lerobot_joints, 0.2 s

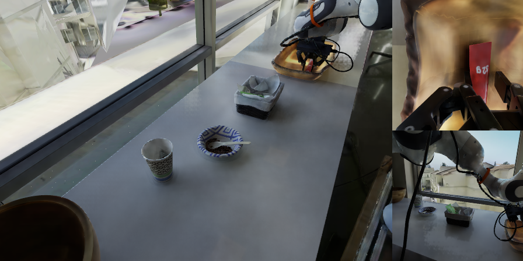R joints -31 49 -19 -77 13 133 28, 537 -559 27, 3 -16 -99, 98 20 0, 35. Camera 191 581 563, 54 -53 -65, -72 -69 -5
{"j1.pos": -30.6, "j2.pos": 49.3, "j3.pos": -19.4, "j4.pos": -77.2, "j5.pos": 12.5, "j6.pos": 133.5, "j7.pos": 27.5, "grip.pos": 40}

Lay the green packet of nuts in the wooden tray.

{"j1.pos": -30.5, "j2.pos": 48.9, "j3.pos": -19.5, "j4.pos": -77.5, "j5.pos": 12.4, "j6.pos": 133.4, "j7.pos": 27.5, "grip.pos": 41}
